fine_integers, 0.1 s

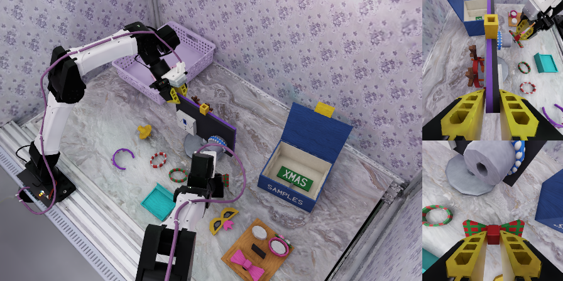R 320 -129 72, 60 24 -77, 56 -81 18, 17. L 430 112 175, 0 -70 -71, -100 -3 3, 18. Camera -68 -481 1057, 42 38 -82, 67 -74 -1
31985,-12881,7238,-27599,-9644,-10617,1742,42983,11242,17494,17963,-17218,7094,1810

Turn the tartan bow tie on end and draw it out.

31782,-13674,4840,-27528,-7681,-8505,0,42997,11240,17488,17960,-17203,7113,1786
